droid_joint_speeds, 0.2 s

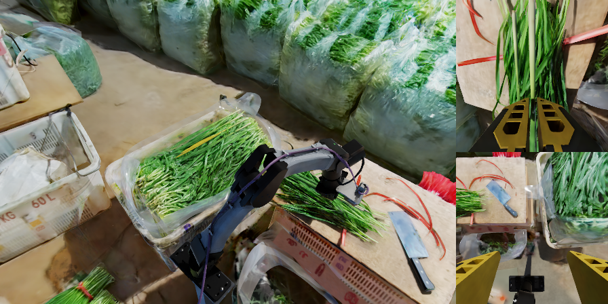R joints -12 77 99 -83 -5 -10, 277 -340 325, 47 -1 -88, 0 -100 0, 93. L joints -20 124 107 -56 2 65, 457 127 113, 26 -13 -96, -96 -9 -25, 7. Camera -205 -4 929, 51 46 -73, 67 -74 0

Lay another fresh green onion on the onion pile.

[0.00, 0.00, 0.00, 0.00, 0.00, 0.00, 0.00, -0.08, 0.27, 0.17, -0.01, 0.02, 0.01, 0.95]
